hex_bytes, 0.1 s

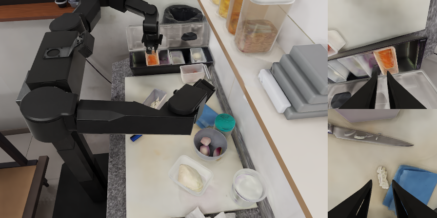R 109 852 682, -23 96 18, 58 -2 81, 40. L -57 742 1040, 2 98 17, -99 0 15, 19. Camera 922, 0 77 64, 100 0 0

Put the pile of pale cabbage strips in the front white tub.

7ED8018218037FB7F8975800800800800800800CD9
